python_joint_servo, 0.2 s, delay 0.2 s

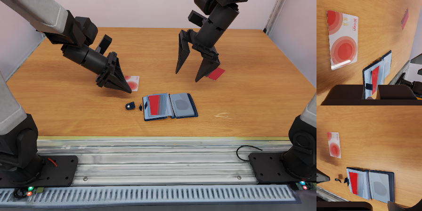R joints 28 100 72 -48 -22 32, 249 -76 100, 2 43 -90, -1 -90 -44, 67. L joints -14 99 47 -20 49 -25, 231 102 55, 1 -78 -62, 4 -62 78, 0. Camera -196 31 425, 70 -3 -71, -3 -100 2
right.servo_j([0.492, 1.739, 1.260, -0.844, -0.380, 0.551])
right.gripper.move(0.067)
left.servo_j([-0.248, 1.726, 0.815, -0.344, 0.863, -0.437])
left.gripper.move(0.000)

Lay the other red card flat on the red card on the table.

right.servo_j([0.708, 1.933, 1.453, -0.964, -0.160, 0.705])
right.gripper.move(0.066)
